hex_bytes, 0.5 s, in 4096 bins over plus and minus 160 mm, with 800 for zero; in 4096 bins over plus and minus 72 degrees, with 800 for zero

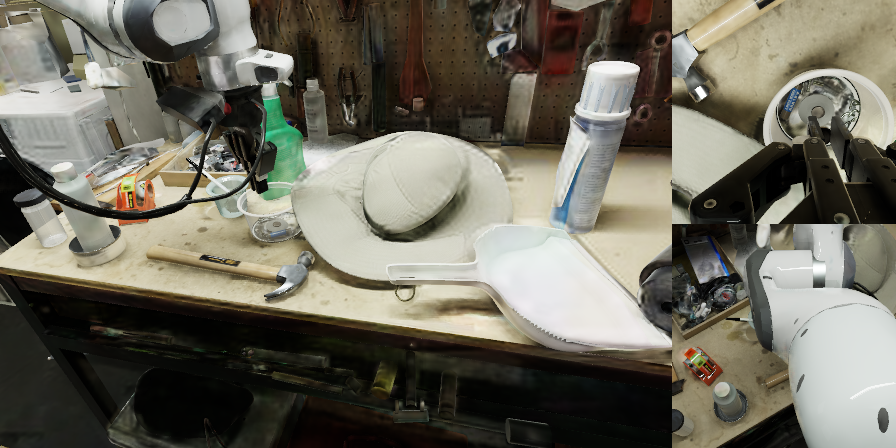R -158 330 624, 3 100 0, -64 2 77, 14. Camera 437, -5 56 83, 100 8 0

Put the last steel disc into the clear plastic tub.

809801ABF8037FF83BFF5
